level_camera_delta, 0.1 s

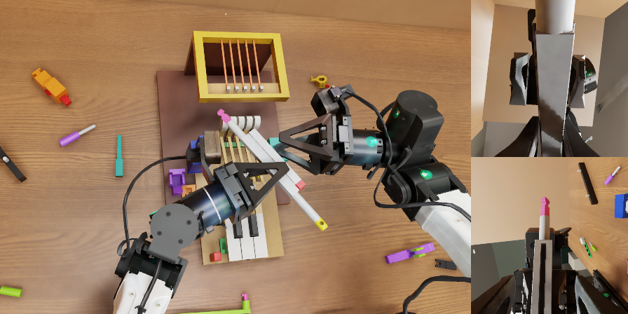R 214 578 202, -99 15 3, 15 99 -7, 49. L 197 575 156, 87 -12 48, -18 -98 8, 18. Camera 860, 22 93 28, 97 -23 0

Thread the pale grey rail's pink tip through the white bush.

R496499500499492500509 L500500500500500500482
